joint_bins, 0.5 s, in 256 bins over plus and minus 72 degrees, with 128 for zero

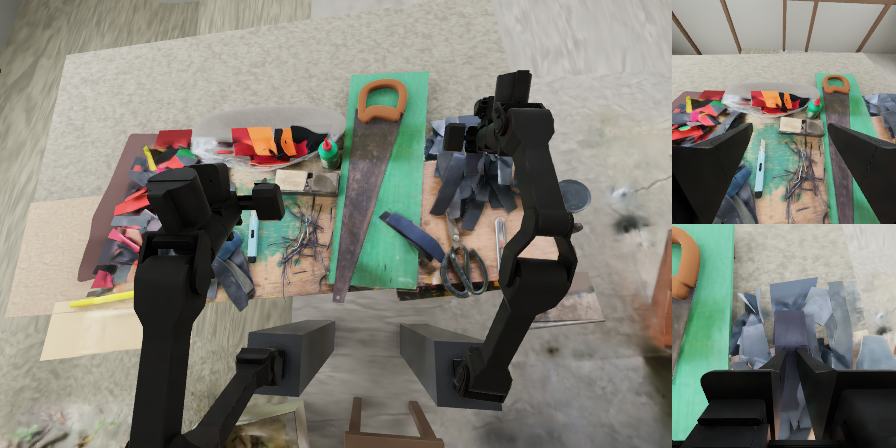R joints -4 131 118 -53 1 1, 542 -269 89, 40 -4 -91, -9 -100 0, 11. L joints 1 70 74 -43 0 -1, 355 234 284, 78 1 -63, 3 -100 2, 85. Camera 144 0 778, 26 11 -96, 4 -99 -10

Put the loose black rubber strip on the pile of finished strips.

128 128 125 131 128 128 29 128 128 128 128 128 128 253
